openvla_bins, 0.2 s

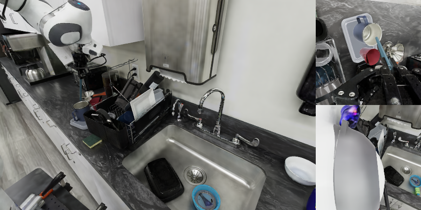R -390 -149 791, -34 58 74, -65 -71 26, 10. Camera 740, -3 -86 -51

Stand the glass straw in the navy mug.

126 139 134 128 128 128 0
